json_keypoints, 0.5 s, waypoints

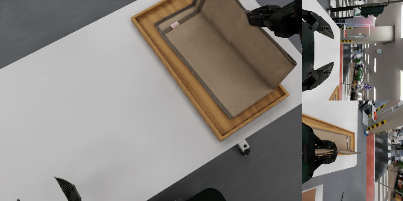R 539 -496 204, 70 4 -72, 6 -100 0, 9. L 436 206 168, 100 3 -4, 3 -100 1, 94. Camera 218 11 995, 29 -17 -94, -50 -86 0
{"right": {"points": [455.7, -500.6, 289.8, 538.5, -481.1, 203.9, 540.2, -510.3, 203.8]}, "left": {"points": [315.9, 202.9, 173.1, 437.4, 149.1, 168.7, 434.3, 263.0, 167.5]}}

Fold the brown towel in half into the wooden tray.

{"right": {"points": [449.3, -397.9, 264.8, 534.7, -396.9, 180.0, 535.8, -416.6, 183.2]}}
